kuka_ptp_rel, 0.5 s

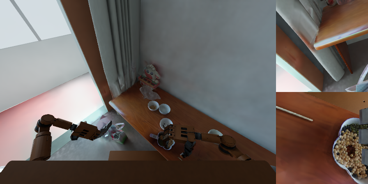R joints 95 -49 -114 -79 119 57 -88, 241 -287 108, -48 -27 -83, -81 -23 54, 80, tips -132 -42 140, -182 -133 129, -161 -164 126, -136 -189 111. L joints -84 -76 -118 91 -59 -114 2, 447 395 112, 91 31 -26, 32 -95 -1, 121, tips -131 38 143, -216 178 107, -191 209 105, -162 233 93. Torso joints 556. Base. Camera 89 2 880, 68 0 -73, 0 -100 0

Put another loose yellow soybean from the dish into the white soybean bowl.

R: PTP_REL {A1 -3.98, A2 0.13, A3 0.82, A4 -5.76, A5 -3.92, A6 -6.33, A7 -4.78}
R: GRIP(79.4)
